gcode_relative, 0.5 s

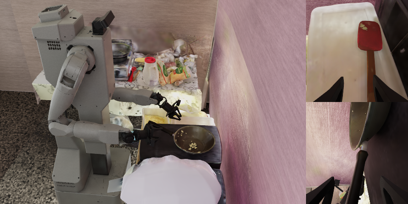R 458 -204 324, 88 43 -19, -11 -20 -97, 62. L 579 95 225, 78 -14 -61, -18 -98 0, 40. Camera 528 -1548 1473, -7 82 -56, 100 8 0

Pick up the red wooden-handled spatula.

T1 G91 G1 X2.1 Y10.7 Z-3.6 A8.9 B4.0 C-0.2 S53.5
T2 G91 G1 X17.9 Y-23.5 Z-12.6 A0.0 B1.6 C-1.2 S39.1
